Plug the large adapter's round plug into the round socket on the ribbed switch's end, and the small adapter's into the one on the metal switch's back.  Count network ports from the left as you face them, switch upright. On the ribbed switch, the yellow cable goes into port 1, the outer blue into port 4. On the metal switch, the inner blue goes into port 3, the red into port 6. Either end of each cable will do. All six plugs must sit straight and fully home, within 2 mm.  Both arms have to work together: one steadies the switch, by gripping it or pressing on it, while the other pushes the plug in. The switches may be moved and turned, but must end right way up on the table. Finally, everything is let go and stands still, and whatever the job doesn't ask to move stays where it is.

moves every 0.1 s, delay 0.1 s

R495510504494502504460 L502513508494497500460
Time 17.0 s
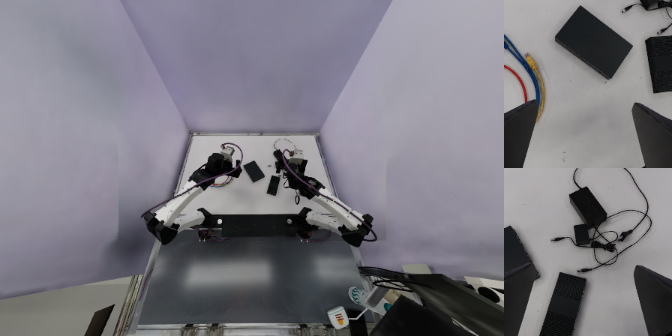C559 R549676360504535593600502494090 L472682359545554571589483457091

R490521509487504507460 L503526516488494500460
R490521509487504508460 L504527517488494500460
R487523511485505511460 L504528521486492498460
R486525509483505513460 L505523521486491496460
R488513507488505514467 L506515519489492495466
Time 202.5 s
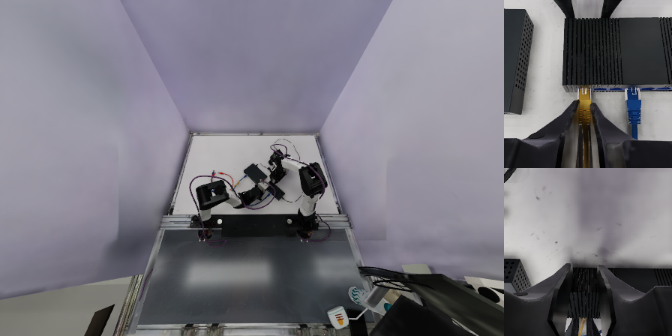C559 R536739359499600502571502429022 L520737345565541564570500428011

R495499496 L505498507
R495499496 L505499507
R495499496 L505498507
R495499496 L505498507
R495499496 L505498507
R495499496 L505498507
R495499496 L505498507
R496499496 L505498507
R496499497 L505498507
R496499497 L505498507
R496499497 L505498507
R497499498 L504498506
R498499499 L503498505
R500500501 L502499504
R501500502 L501498503
R503500503 L501499503501499499514
R504501505 L501499503501499499512
R505489506 L502499503501499499511
R512480513503501498500 L501500503
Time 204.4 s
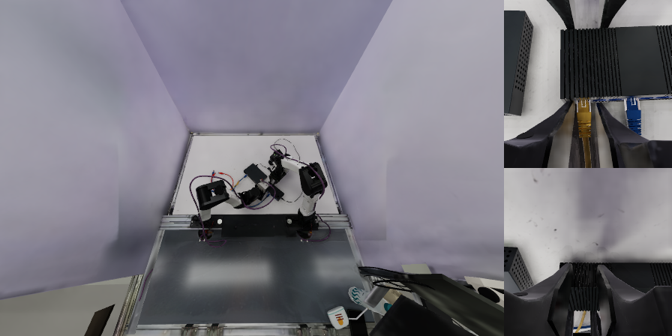C559 R534738358495600498572502430022 L520737345565541564570500428023

R509470520503502498500 L501492502
R508466525504502497500 L500484502
R500473535505503496500 L499471502
R497487544506504493500 L496459501
R501503542505505491500 L494460501
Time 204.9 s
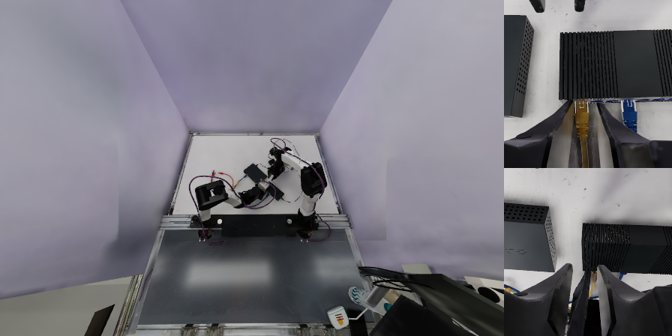C559 R528725361488599496572506431022 L521734345566540564570500428023

R502510541505506490500 L480470504499498502500
R504509541506507490500 L464486506497497505500
R503504547508507490500 L453497508496497508500
R502504548509507490500 L446503507496497508500
R504507546509507490500 L445508504496498508500
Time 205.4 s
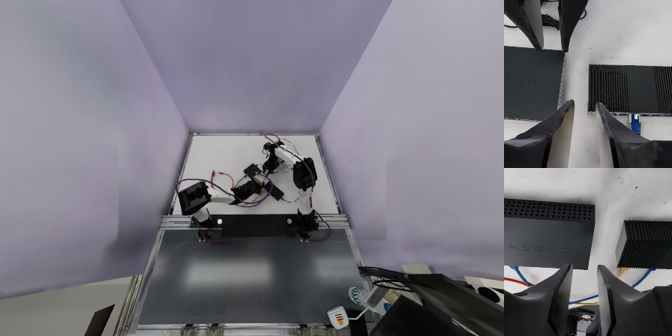C559 R520725370488599493572504431022 L514718351564535569574498432023

R506508543508507490500 L445513503495499508500
R511508538509507490500 L458515499495500508500
R511511539509507490514 L460513498495501507500
R511515540509506490514 L459513498495501507500
R508517545509506490510 L450514500495500507500
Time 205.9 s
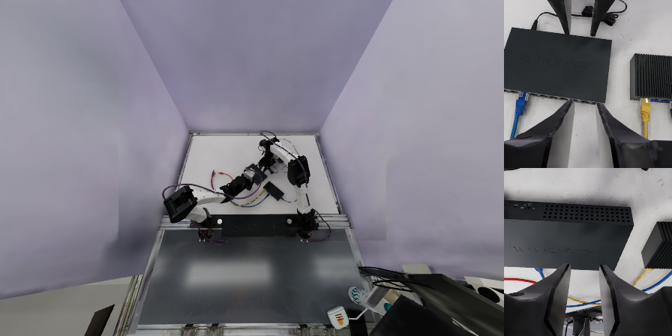C559 R514725376489599492571503430030 L498716356560537572577499436023

R511518541509505490500 L460513498495501506500
R517514534509506490500 L462513496495502506500
R522510528509505490500 L462516496494503506500
R523506527510505491500 L453517498493501507500
R522506529511505491500 L463516495493501506500
